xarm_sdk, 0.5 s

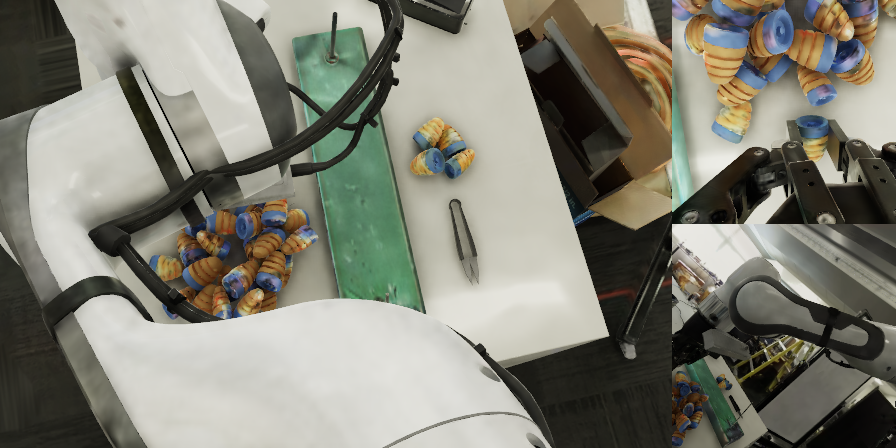R 713 250 29, -1 1 -100, -10 99 1, 25. Camera 462 148 700, 26 -2 -97, -8 -100 0
arm.set_servo_cartesian([713.2, 250.1, 28.8, 179.5, -0.4, -174.0])
arm.set_gripper_position(241)

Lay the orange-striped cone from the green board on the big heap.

arm.set_servo_cartesian([714.8, 250.2, 14.4, 179.7, -0.4, -173.5])
arm.set_gripper_position(41)
